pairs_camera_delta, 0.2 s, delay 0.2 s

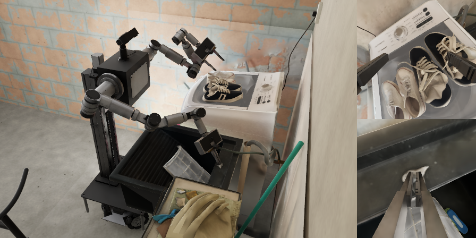R 230 246 1776, 46 88 10, -69 42 -59, 5. L 260 -353 2032, 74 66 14, -57 72 -39, 92. Camera 1223, 0 -83 -56

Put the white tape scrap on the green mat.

R: position x=-7 y=+15 z=-19 rotation rx=+0.1 ry=+0.1 rz=+1.0 grip=-1 | L: position x=+0 y=+0 z=+0 rotation rx=+0.0 ry=+0.1 rz=+0.0
